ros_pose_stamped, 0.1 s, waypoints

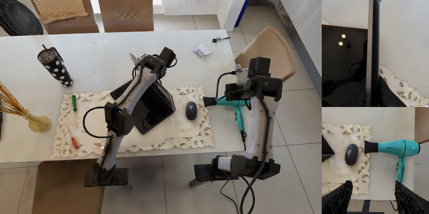R 276 -311 314, 45 0 -89, 2 -100 0, 60. L 457 39 217, 52 21 -83, 59 -79 17, 14. Camera -123 21 996, 45 -3 -89, -5 -100 1
right_pose: {position: {x: 0.2764, y: -0.3108, z: 0.3136}, orientation: {x: -0.973, y: -0.009, z: -0.230, w: 0.000}}
right_gripper: {position: 0.0601}
left_pose: {position: {x: 0.4565, y: 0.0394, z: 0.2172}, orientation: {x: -0.899, y: -0.325, z: -0.295, w: 0.010}}
left_gripper: {position: 0.0136}

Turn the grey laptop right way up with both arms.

right_pose: {position: {x: 0.2763, y: -0.3108, z: 0.3138}, orientation: {x: -0.973, y: -0.009, z: -0.230, w: 0.000}}
right_gripper: {position: 0.0602}
left_pose: {position: {x: 0.4370, y: 0.0369, z: 0.2402}, orientation: {x: -0.951, y: -0.081, z: -0.298, w: -0.018}}
left_gripper: {position: 0.0000}
